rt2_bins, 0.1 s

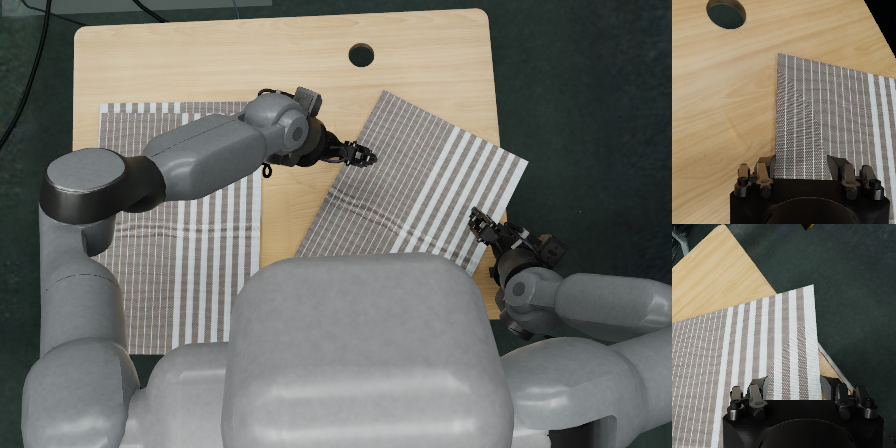R 328 -311 25, 59 7 -81, -47 -79 -40, 61. L 459 -90 27, 9 -50 -86, -46 -79 41, 60. Camera 38 -21 1502, 20 -1 -98, -5 -100 0

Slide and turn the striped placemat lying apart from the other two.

0 128 128 128 128 128 128 83 128 128 128 128 128 128 85
